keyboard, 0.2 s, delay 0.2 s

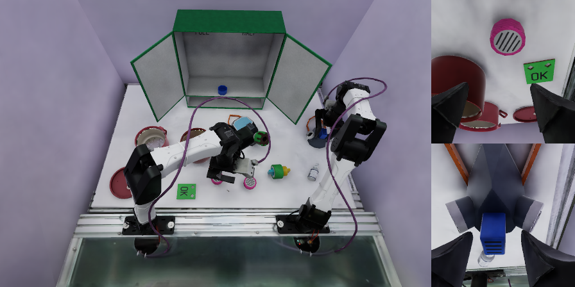R 496 783 488, -1 100 0, 98 1 -18, 61. L -4 732 302, 1 100 0, -24 0 -97, 80. Camera 850, 0 87 49, 100 0 0

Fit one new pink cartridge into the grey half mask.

R> x1 L> f8 s2
